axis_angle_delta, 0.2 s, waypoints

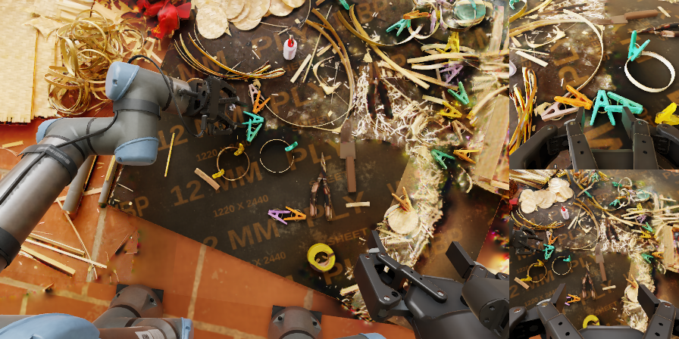R 374 -287 422, 48 -1 -88, -1 -100 1, 88. L 581 -18 42, 1 -71 -71, -100 0 0, 50. Camera 438 -109 763, 0 6 -100, 11 -99 -6

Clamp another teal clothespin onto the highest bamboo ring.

right gripper: 8.8
left position: 0.0 0.0 -1.2; rotation: 0.25 0.75 -0.62 0.9
